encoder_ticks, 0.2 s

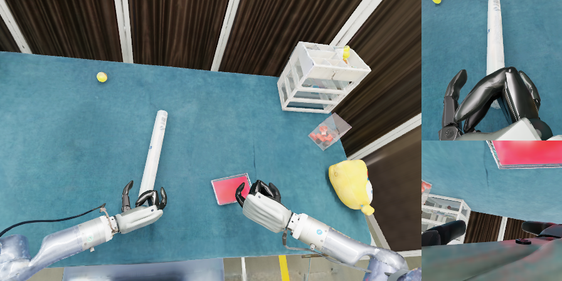R joints 13 -63 13 -88 -139 56 -69, 333 -276 151, 75 -22 -63, 10 97 -22, 63, tips -8 90 122, -20 141 139, -23 80 86, -37 79 74, -49 78 59. L joints -39 -105 -6 -75 112 43 105, 345 15 74, 80 4 -60, -11 -97 -22, 75, tips 29 80 126, 43 143 136, 40 80 83, 47 80 63, 64 78 55. Camera 134 -27 753, 47 -18 -86, -3 -98 19
2192,1330,2197,1042,468,2687,1268,63,-8,90,122,-20,141,139,-23,80,86,-37,79,74,-49,78,59,1601,854,1979,1191,3317,2540,3245,75,29,80,126,43,143,136,40,80,83,47,80,63,64,78,55

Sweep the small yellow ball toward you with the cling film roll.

2194,1340,2189,1070,456,2721,1287,69,-8,91,121,-20,140,139,-23,80,86,-37,79,74,-49,78,59,1601,854,1979,1192,3317,2540,3245,72,29,80,127,43,143,136,40,80,83,47,80,63,64,78,55
